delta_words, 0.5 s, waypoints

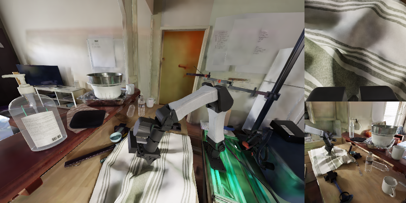R 10 434 308, -36 93 -10, -28 0 96, 0. Camera 473, 2 37 93, 100 -4 0

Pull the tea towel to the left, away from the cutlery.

R left 3 down 17 tipaway 0
